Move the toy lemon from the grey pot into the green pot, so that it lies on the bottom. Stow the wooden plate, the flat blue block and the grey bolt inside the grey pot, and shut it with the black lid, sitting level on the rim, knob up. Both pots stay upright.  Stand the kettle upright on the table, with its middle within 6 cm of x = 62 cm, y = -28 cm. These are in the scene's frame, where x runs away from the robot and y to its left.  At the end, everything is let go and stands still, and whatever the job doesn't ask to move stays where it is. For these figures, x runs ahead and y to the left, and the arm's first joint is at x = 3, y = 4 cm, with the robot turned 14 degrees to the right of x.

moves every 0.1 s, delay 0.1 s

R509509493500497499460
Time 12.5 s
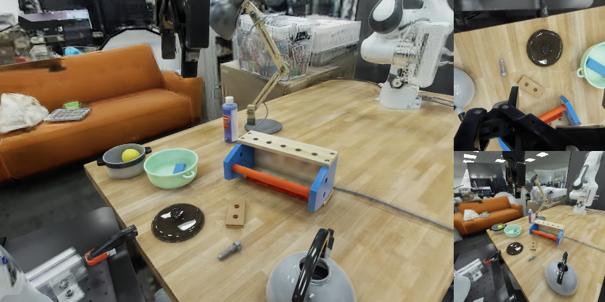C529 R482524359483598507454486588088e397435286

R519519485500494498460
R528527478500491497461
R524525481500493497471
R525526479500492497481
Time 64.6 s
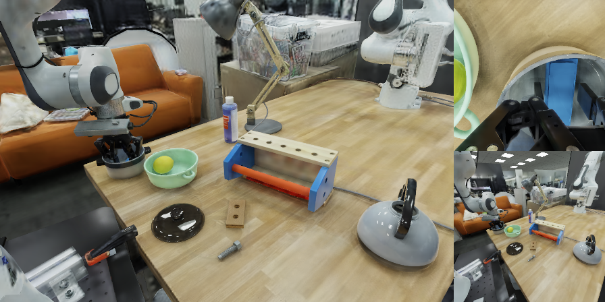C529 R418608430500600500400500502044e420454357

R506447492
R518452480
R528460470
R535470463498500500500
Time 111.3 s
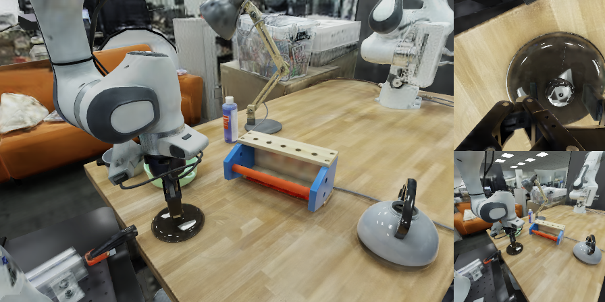C529 R468606370500600501473499596053e441441333

hold
R499498500
R500497500
R500497500
R500497500
R500497499
R500498499
R500497499
R500498499
R499498499500500499460
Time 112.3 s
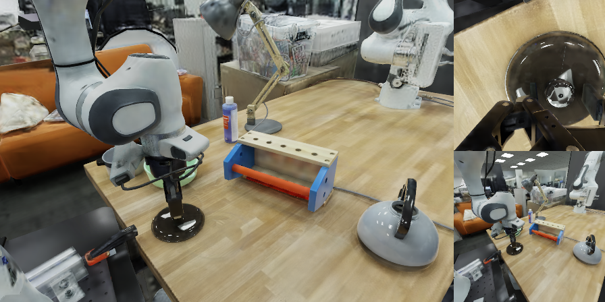C529 R468607371500600500473499596053e441441334

R499498499499500500460
R499499498499500500460
R498499498499500500461
R497499498499500500470
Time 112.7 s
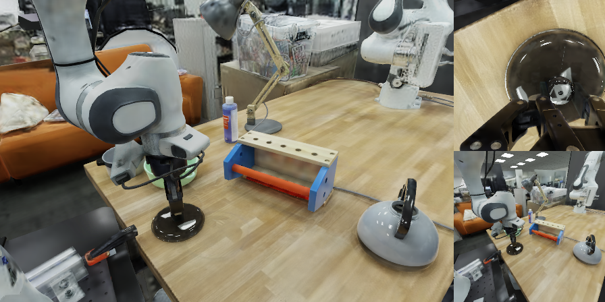C529 R468606371500600501473499596031e441441334

R497499498499500500470
R497483499499500500470
R498467499
R499452500
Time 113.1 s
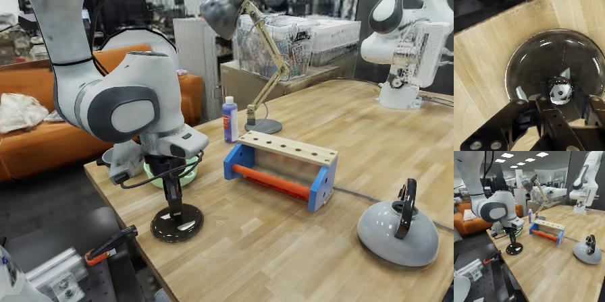C529 R468605370500600500472500596031e439440332

R498442501
R497454499
R497470498
R497486496
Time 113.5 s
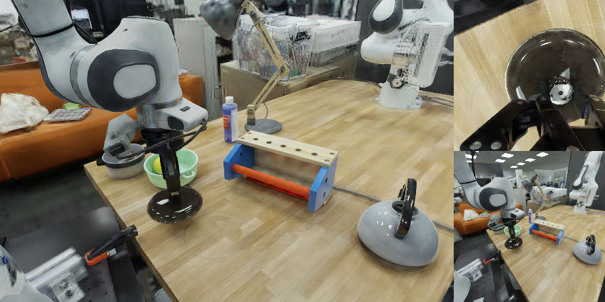C529 R468592371500600500472500596031e432434319

R498497497
R500501498
R501501499
R502501500
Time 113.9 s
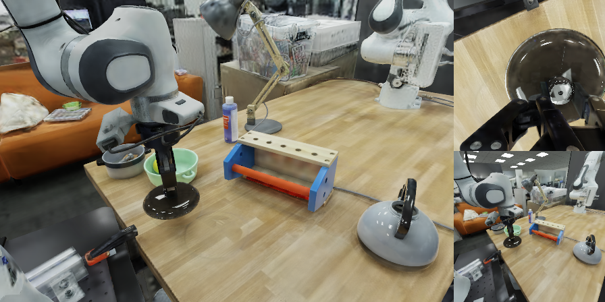C529 R467590370500600500472500596031e429432315

R502501501
R502501501
R502501501
R502501501
